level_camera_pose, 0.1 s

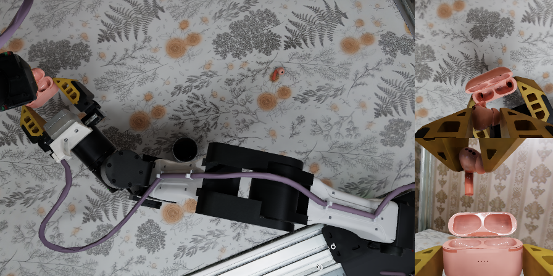R -259 606 191, -65 -30 70, 75 -14 64, 60. L -273 532 185, -11 93 36, 95 -1 30, 20. Camera 762, 1 98 20, 100 -1 0
R435651298435470570575486564060 L432633296489593536595499530020

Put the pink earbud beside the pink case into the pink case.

R435651298435470570575486564054 L431638296481595526585502553014
